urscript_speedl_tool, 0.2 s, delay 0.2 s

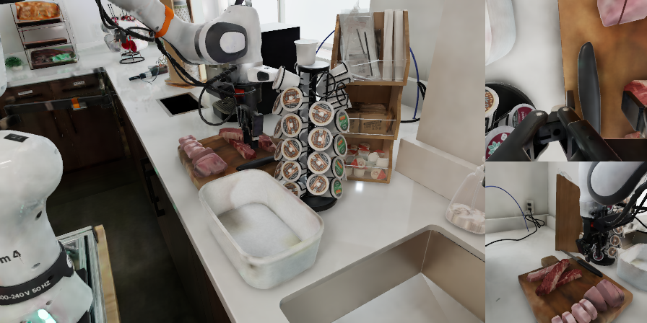R -9 406 806, -1 99 -15, -36 14 92, 51. Camera 512, -4 50 87, 100 8 0

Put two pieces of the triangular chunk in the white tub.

speedl(in_tool([0.120, 0.031, -0.001, -0.12, -0.06, 0.01]), a=5)
rq_move(46)
